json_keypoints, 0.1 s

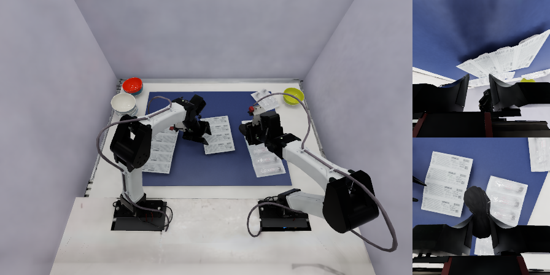R 309 -187 103, 67 26 -69, 35 -94 -1, 37. L 309 17 73, 0 -25 -97, 96 -28 7, 50. Camera -113 14 851, 48 0 -88, 0 -100 0
{"right": {"points": [228.4, -217.9, 186.3, 299.2, -160.4, 103.2, 319.3, -214.0, 102.9]}, "left": {"points": [309.5, 47.2, 189.5, 342.5, 6.9, 75.9, 275.6, 26.6, 71.0]}}

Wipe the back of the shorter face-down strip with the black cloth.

{"right": {"points": [215.6, -147.4, 186.0, 294.1, -94.3, 108.8, 309.7, -138.2, 108.5]}, "left": {"points": [310.9, 45.8, 192.8, 337.0, 2.8, 78.4, 269.4, 18.0, 78.3]}}
